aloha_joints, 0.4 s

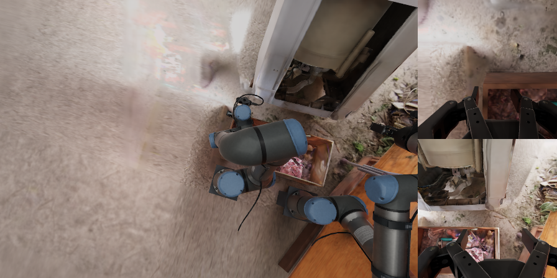R joints -72 -53 -113 -77 81 14, 370 -271 672, 48 -1 -87, 2 -100 2, 87. L joints -61 -106 -149 -4 84 28, 393 248 209, 21 0 -98, -1 -100 -1, 54. Camera 10 325 1456, 16 4 -99, 28 -96 1
[-1.061, -1.848, -2.606, -0.073, 1.471, 0.492, 0.62, -1.253, -0.925, -1.966, -1.340, 1.416, 0.247, 0.99]

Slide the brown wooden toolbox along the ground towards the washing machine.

[-1.098, -1.830, -2.623, -0.072, 1.476, 0.465, 0.62, -1.253, -0.925, -1.966, -1.340, 1.416, 0.247, 1.00]
